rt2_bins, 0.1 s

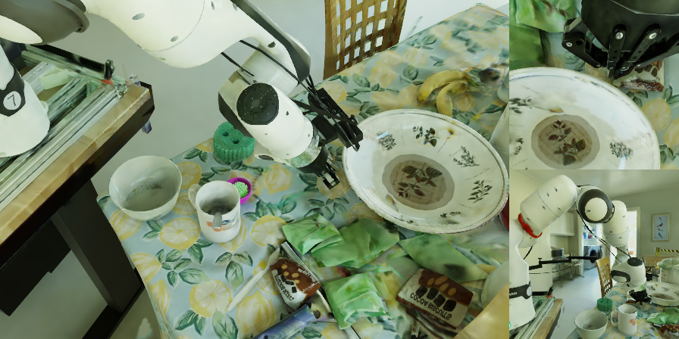R 620 250 15, 31 43 -85, -80 60 2, 1. Camera 729 -345 749, -28 57 -77, 90 44 0

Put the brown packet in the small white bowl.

0 123 133 128 128 128 135 255
